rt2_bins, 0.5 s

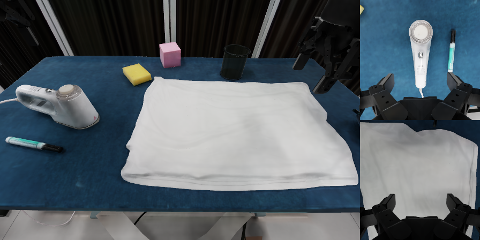R 396 -289 147, 0 0 -100, -100 1 0, 85. L 403 327 187, 1 1 -100, -99 15 -1, 85. Camera 80 -20 335, 69 1 -72, 3 -100 1

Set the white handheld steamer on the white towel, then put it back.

0 128 128 128 128 128 128 0 128 128 128 128 128 128 0
